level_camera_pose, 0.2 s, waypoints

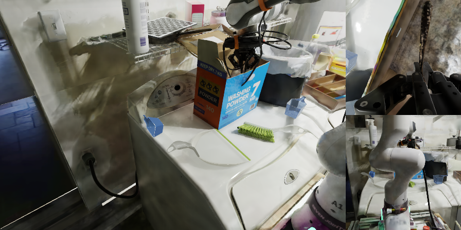R 310 368 834, 16 99 -3, -89 16 44, 7. Camera 559, 0 58 82, 100 0 0
R578592459516599497411516544007

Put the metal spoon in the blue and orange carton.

R579599462519598499413517545000
